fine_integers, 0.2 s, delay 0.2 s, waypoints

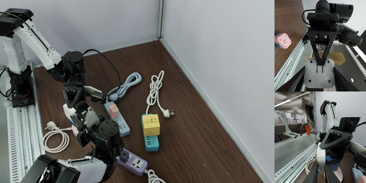R 186 -4 208, -47 88 0, 88 47 0, 16. L 181 25 206, -33 -94 -1, 2 -2 100, 65. Camera 185 -572 896, 24 64 -73, 94 -35 0
18644,-414,20821,-8363,-14060,-8398,1649,18080,2499,20597,15689,-2468,-2826,6451

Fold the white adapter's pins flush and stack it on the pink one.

17953,-501,20590,-7825,-14288,-7518,0,17575,2617,20377,15689,-2648,-3105,2367
